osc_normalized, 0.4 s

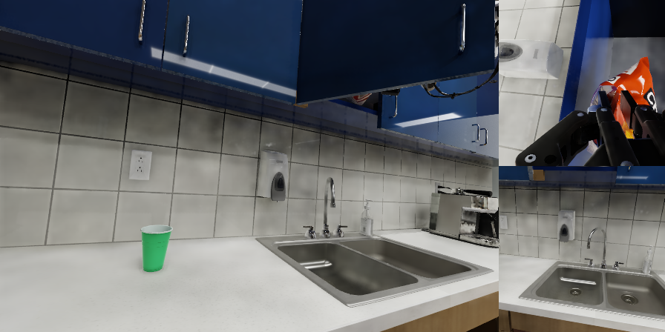R 570 -289 700, 76 58 -29, 24 17 96, 18. Camera 29 450 297, 92 -40 6, -40 -91 8

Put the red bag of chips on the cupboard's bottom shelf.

[0.265, 0.074, -0.089, 0.004, -0.003, 0.001, 0.99]
